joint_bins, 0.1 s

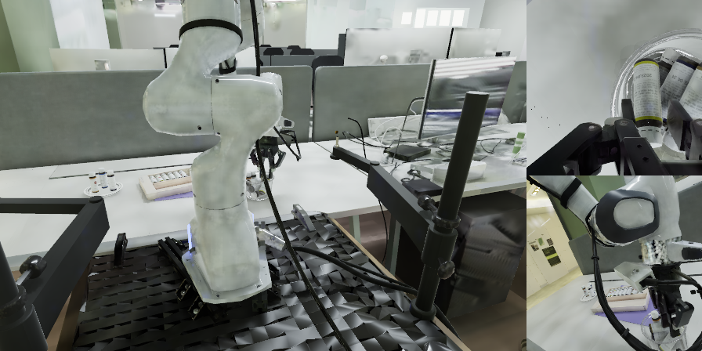R joints -15 25 -15 -130 11 142 1, 410 -243 81, -18 10 -98, 66 75 -4, 26. Camera -618 106 525, 88 -29 -38, -31 -95 0

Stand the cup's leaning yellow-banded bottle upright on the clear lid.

127 130 129 129 129 128 127 82
